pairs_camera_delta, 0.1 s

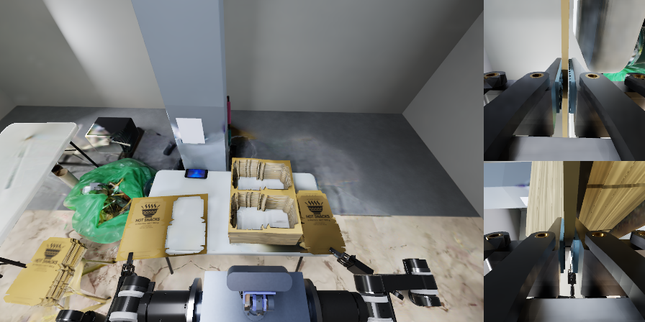R 512 512 1170, -80 -49 36, -4 64 77, 4. L -632 542 1176, -13 -77 62, -3 63 78, 5. Camera 1305, 3 -63 -78

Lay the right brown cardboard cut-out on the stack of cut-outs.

R: position x=+0 y=+1 z=+1 rotation rx=-0.1 ry=-0.1 rz=+0.1 grip=-4 | L: position x=+1 y=+8 z=+11 rotation rx=+0.0 ry=+0.6 rz=+0.6 grip=-5
